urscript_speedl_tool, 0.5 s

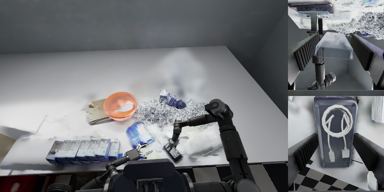R 231 1242 508, 2 100 1, 82 -3 57, 61. L 36 1161 487, 85 22 49, -50 1 87, 58. Camera 1280, -1 74 67, 100 1 0

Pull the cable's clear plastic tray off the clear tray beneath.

speedl(in_tool([-0.005, 0.001, 0.012, 0.00, 0.00, 0.00]), a=5) # right
rq_move(83) # right
speedl(in_tool([0.000, 0.000, 0.000, 0.00, 0.00, 0.00]), a=5) # left
rq_move(111) # left
